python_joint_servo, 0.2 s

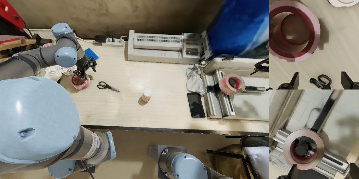R joints -117 -92 -98 -80 91 31, 391 -596 261, 2 1 -100, -85 -52 -2, 88. L joints -69 -98 -116 -66 87 -37, 458 274 87, -15 -11 -98, 85 -52 -7, 74. Camera 101 -28 766, 38 2 -92, 7 -100 1
right.servo_j([-2.041, -1.605, -1.704, -1.391, 1.583, 0.548])
right.gripper.move(0.088)
left.servo_j([-1.197, -1.714, -2.027, -1.152, 1.522, -0.649])
left.gripper.move(0.074)

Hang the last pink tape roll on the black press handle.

right.gripper.move(0.087)
left.servo_j([-1.079, -1.900, -1.766, -1.502, 1.452, -0.310])
